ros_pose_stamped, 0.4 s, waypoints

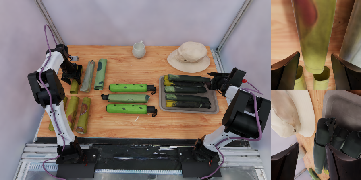R 410 -433 96, 77 -7 -63, -63 6 -78, 48. L 434 390 46, 12 -2 -99, -3 -100 1, 58. Camera -110 -2 859, 51 1 -86, -1 -100 -2
right_pose: {position: {x: 0.4097, y: -0.4335, z: 0.0957}, orientation: {x: -0.609, y: 0.667, z: -0.315, w: 0.292}}
right_gripper: {position: 0.0480}
left_pose: {position: {x: 0.4341, y: 0.3904, z: 0.0463}, orientation: {x: 0.998, y: -0.015, z: 0.062, w: 0.007}}
left_gripper: {position: 0.0582}

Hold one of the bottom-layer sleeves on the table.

right_pose: {position: {x: 0.3821, y: -0.3716, z: 0.1312}, orientation: {x: -0.609, y: 0.600, z: -0.373, w: 0.360}}
right_gripper: {position: 0.0489}
left_pose: {position: {x: 0.4405, y: 0.3615, z: 0.0905}, orientation: {x: 0.983, y: -0.136, z: 0.124, w: 0.016}}
left_gripper: {position: 0.0588}
